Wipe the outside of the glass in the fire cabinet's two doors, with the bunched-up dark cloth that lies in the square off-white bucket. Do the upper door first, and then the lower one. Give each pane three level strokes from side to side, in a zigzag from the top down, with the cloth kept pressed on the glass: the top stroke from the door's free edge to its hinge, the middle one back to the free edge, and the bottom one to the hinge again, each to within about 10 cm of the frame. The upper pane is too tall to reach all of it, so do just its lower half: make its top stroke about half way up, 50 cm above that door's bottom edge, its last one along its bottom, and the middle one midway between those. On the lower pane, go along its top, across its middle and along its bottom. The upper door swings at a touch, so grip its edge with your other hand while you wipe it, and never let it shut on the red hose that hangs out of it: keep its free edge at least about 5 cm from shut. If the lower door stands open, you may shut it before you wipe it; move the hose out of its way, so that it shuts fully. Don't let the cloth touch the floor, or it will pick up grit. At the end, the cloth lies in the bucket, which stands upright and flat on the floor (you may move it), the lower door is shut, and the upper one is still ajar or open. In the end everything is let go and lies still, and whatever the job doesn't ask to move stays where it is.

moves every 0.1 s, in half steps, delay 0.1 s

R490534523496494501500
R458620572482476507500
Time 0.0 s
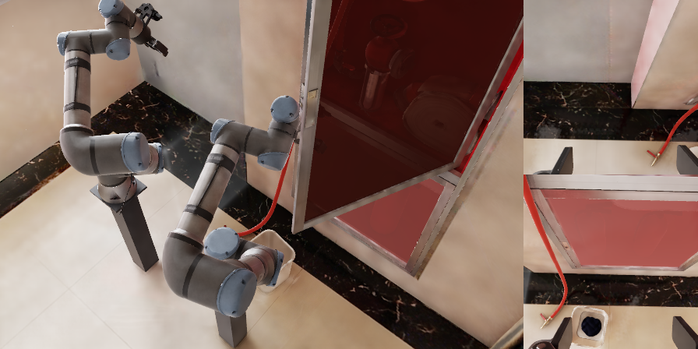C553 R541807515529588537579500439087 L406802627530587539579500439087

R405738622466452512500
R411722612468454511500
R425676583473464508500
R386736575466452509500
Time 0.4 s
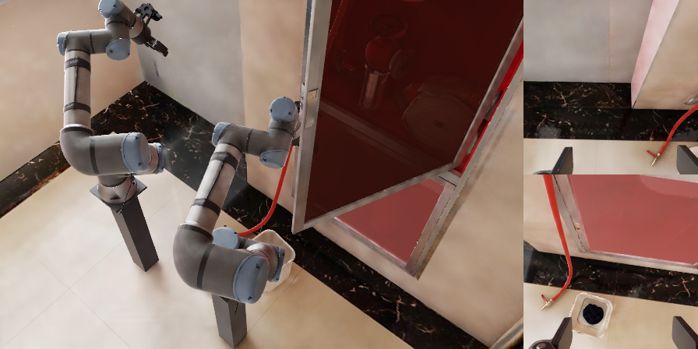C553 R534826526521593531587497450087 L406802627530587539579500439087

R407684551472462507500
R363760540461446508500
R391704523469458507500
R372732500464452506500
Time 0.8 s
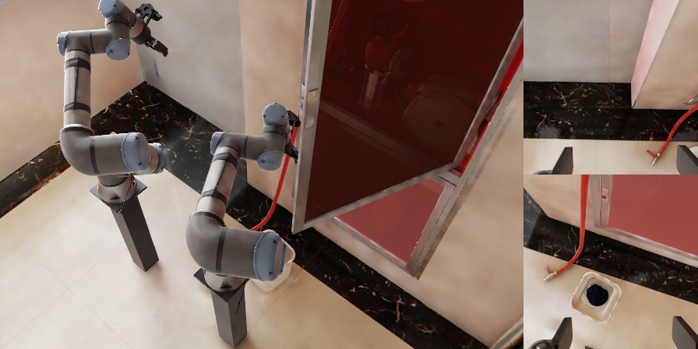C553 R521851534513597522594495467087 L406802627530587539579500439087

R389700483468458505500
R415650481475468504500
R445598482484478502500
R470552488491488502500
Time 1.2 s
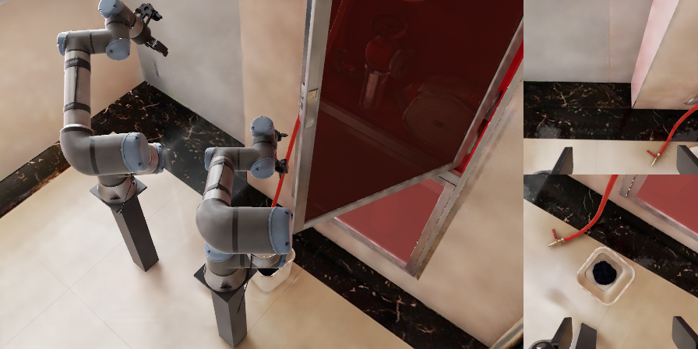C553 R508875534508599511599494484087 L406802627530587539579500439087

R485526494496494501500
R493512498
R496506498
hold
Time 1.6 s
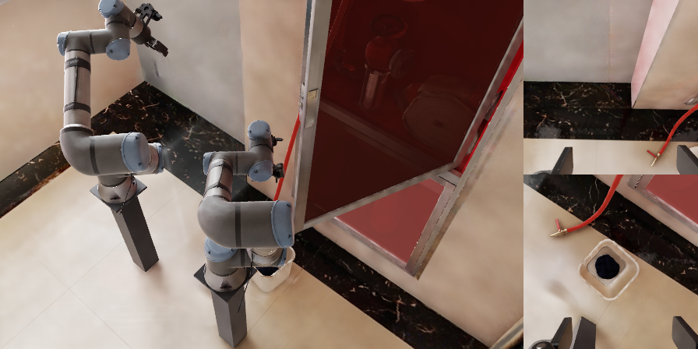C553 R506880532507599509599494488087 L406802627530587539579500439087

hold
hold
R501500504
R502506512500498500500
R503518526500494500500
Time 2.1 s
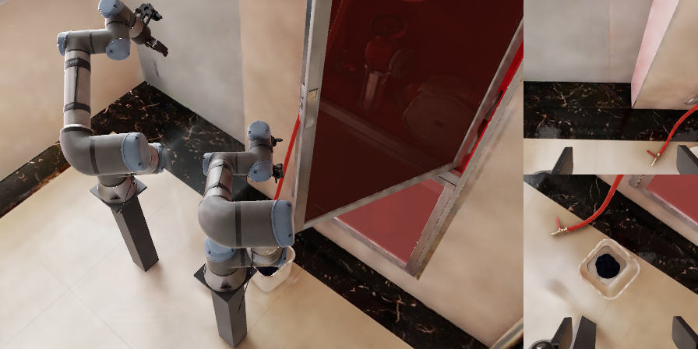C553 R505881532507599508599494489087 L406802627530587539579500439087

R502532542500490500500
R502548560498486501500
R503566574500482503500
R505586586500480503500
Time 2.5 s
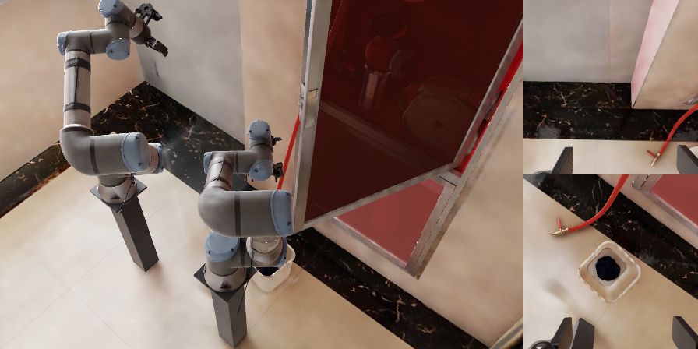C553 R505884536506599508600494493087 L406802627530587539579500439087

R506608595500476503500
R509630598500474503500
R512652598500470503500
R514674594500468503500
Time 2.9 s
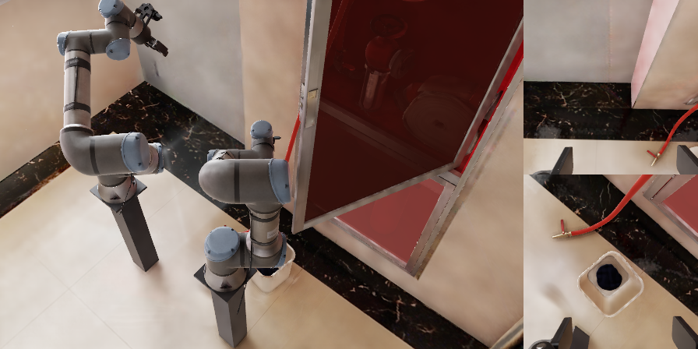C553 R506897547504600508600496502087 L406802627530587539579500439087

R515694583500466503500
R516712569500464503500
R518726552501462504500
R519738531501462504500
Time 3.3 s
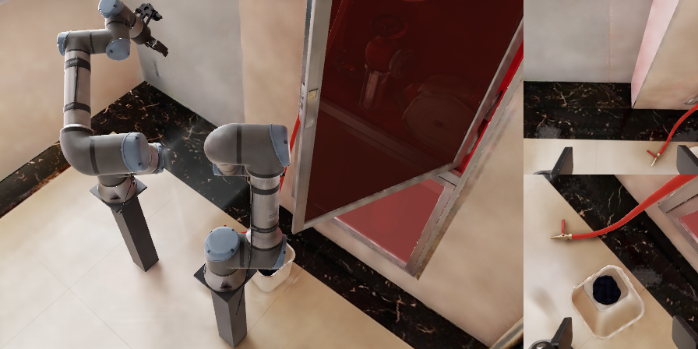C553 R507919558502600508599497517087 L406802627530587539579500439087

R520744509501462504500
R517748486501462504500
R516746462502462503500
R512740442502464503500
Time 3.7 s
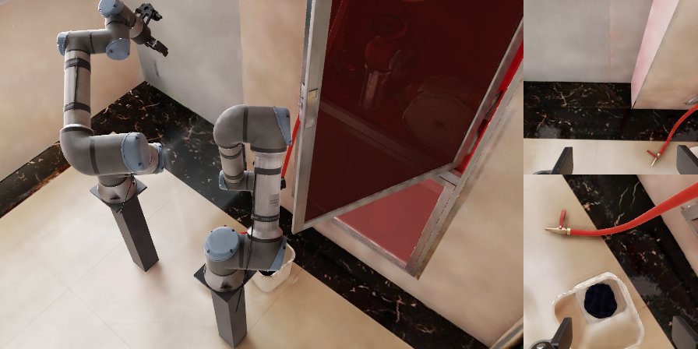C553 R509948560499600508595499532087 L406802627530587539579500439087

R510728423502464503500
R506714408502466503500
R503696398502468503500
R499676393502472503500
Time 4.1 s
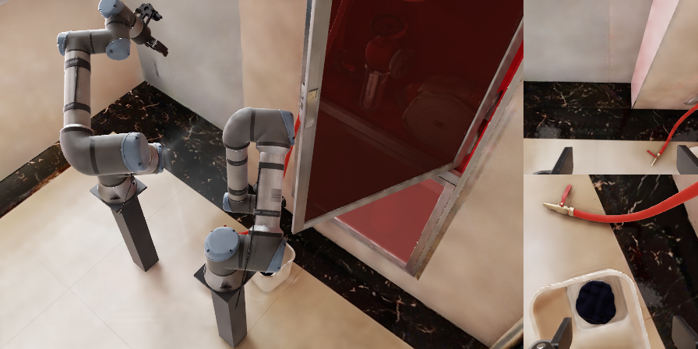C553 R510976552496600508588500547087 L406802627530587539579500439087

R498654392504474502500
R496630398504478502500
R495606407504482502500
R496582424501486502500
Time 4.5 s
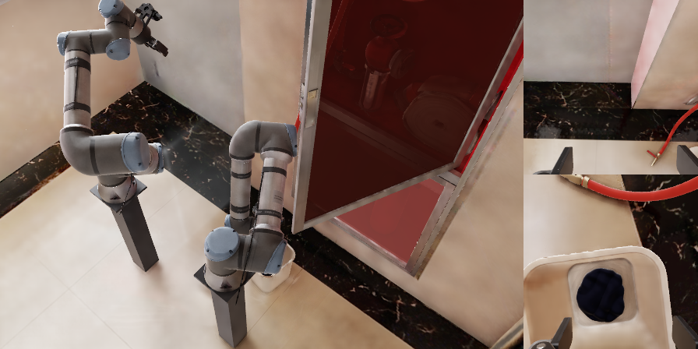C553 R510996539494599509583500556087 L406802627530587539579500439087

R496558444501490502500
R498536466501494502500
R499520480
R501510492
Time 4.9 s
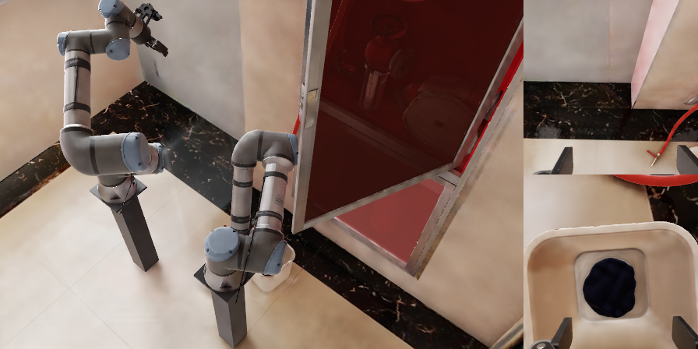C553 R509999531493599509580500560087 L406802627530587539579500439087

R502506496
hold
hold
hold
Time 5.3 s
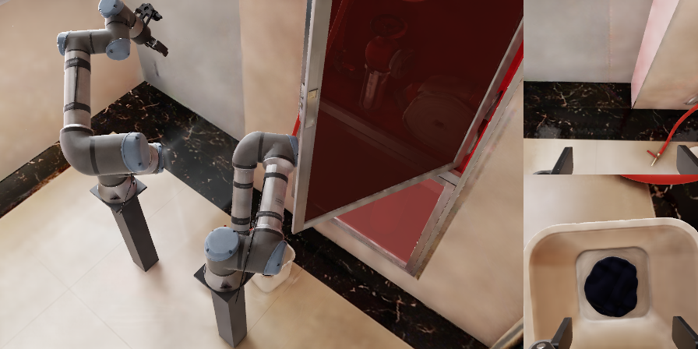C553 R509999530492599509579500561087 L406802627530587539579500439087

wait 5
L504500499
L513500497500504500500
L528502490497508500500
L549502484496512501500
L570502475493516501500
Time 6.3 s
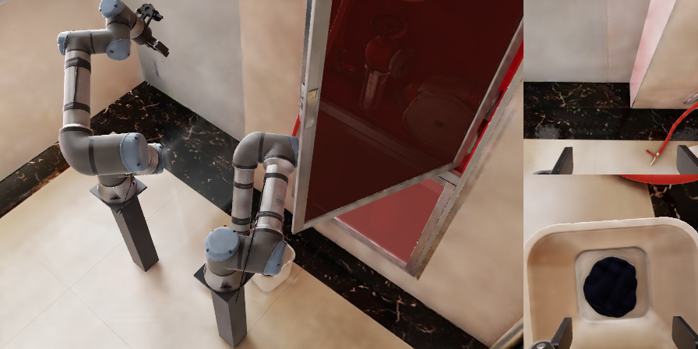C553 R510999530492599510580500561087 L408803627531587539578500438087

L591502466493522501500
L612504454491526502500
L631506439490532503500
L647508424488536504500
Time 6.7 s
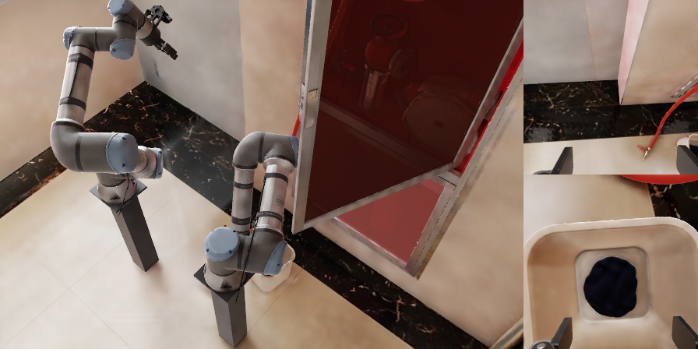C553 R510999530492599510580500561087 L418803623534588533573498431087

L661510407489540506500
L673512387488542507500
L680514367489544509500
L684516343490546510500
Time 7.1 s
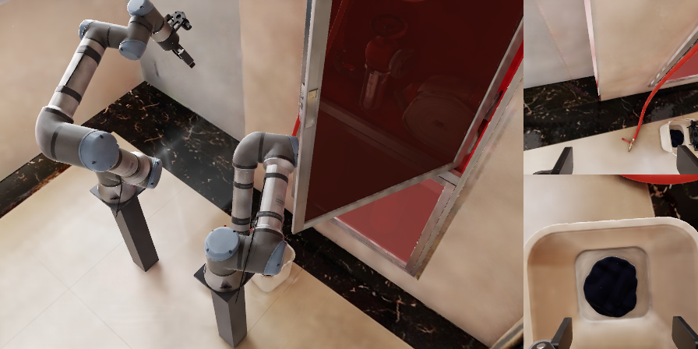C553 R510999530492599510580500561087 L437804612536591523561496421087

L685520319490548510500
L639516353493538508500
L637518335495538509500
L630520314497540510500
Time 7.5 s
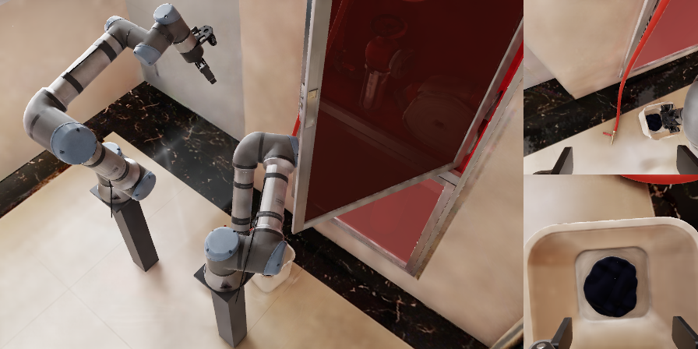C553 R510999530492599510580500561087 L458807593535593512545494411087

L636524279497544510500
L604518320499536508500
L598522296499538508500
L589524275500538510500
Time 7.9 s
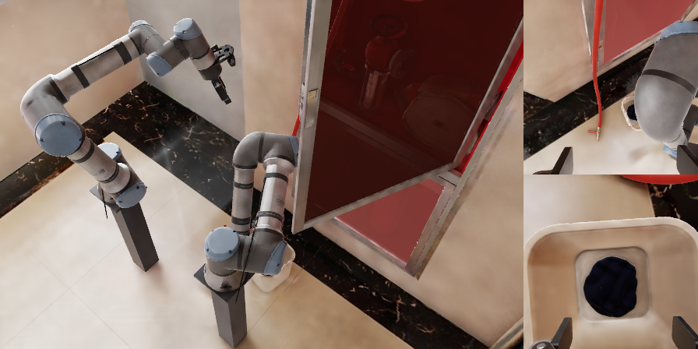C553 R510999530492599510580500561087 L473809571533594505530495405087

L583528242500542510500
L561522290501534507500
L548526275503536507500
L534528263503536507500
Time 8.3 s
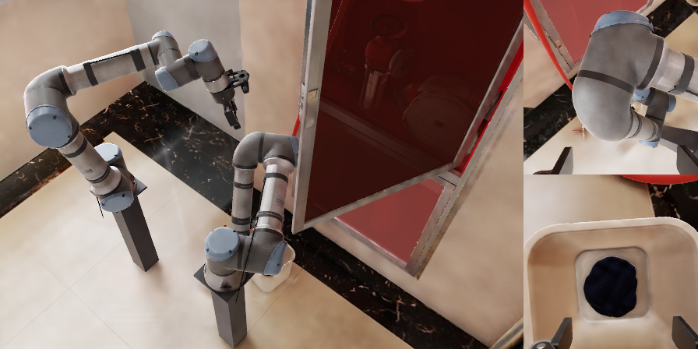C553 R510999530492599510580500561087 L483813544529596500514495401087

L521530240505538506500
L512524294504530505500
L498524289504530505500
L486526291504530505500
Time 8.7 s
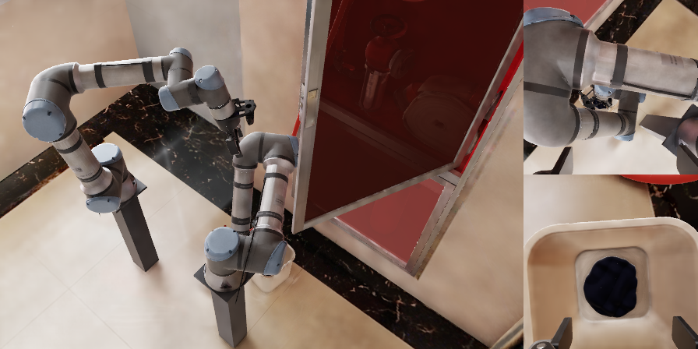C553 R510999530492599510580500561087 L486816516526596497500497400087

L476526284505530503500
L464528285505530503500
L460526302504528502500
L458522329504524502500
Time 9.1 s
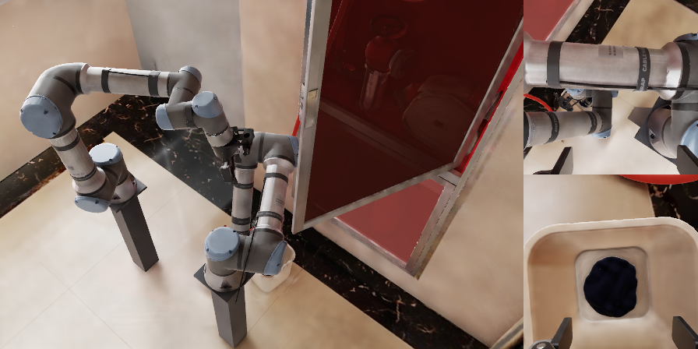C553 R510999530492599510580500561087 L483819491524597496487499401087

L461518362503518500500
L471512400503514500500
L480508437502508499500
L488504463
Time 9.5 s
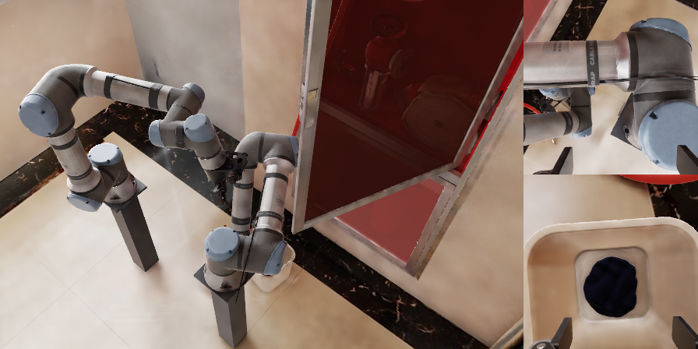C553 R510999530492599510580500561087 L479822473523597495479500402087

L495502481
L500500490
L501500494
hold
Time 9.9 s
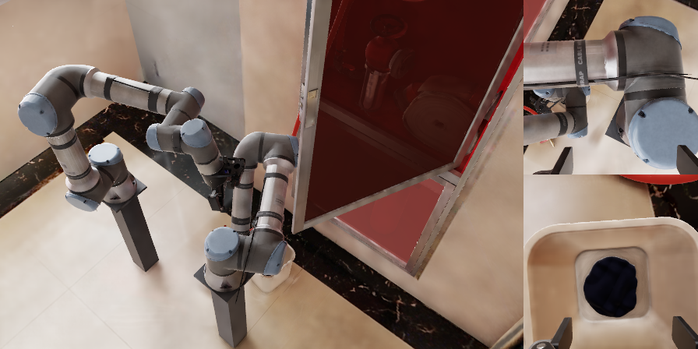C553 R510999530492599510580500561087 L478822470523597495477501403087

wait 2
L510494500502498499500
L533480499507492489500
L568456492514484479500
L607428484520474464500
